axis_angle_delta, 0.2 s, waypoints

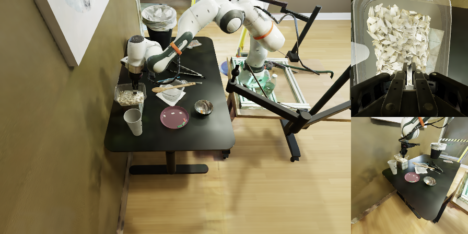R 749 257 184, 17 5 -98, 21 -98 -2, 10. Camera 464 1075 1037, 3 -60 -80, -100 -5 0

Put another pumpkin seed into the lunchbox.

position: 0.6 0.1 0.1; rotation: 0.47 -0.12 -0.87 2.3; gripper: 0.0
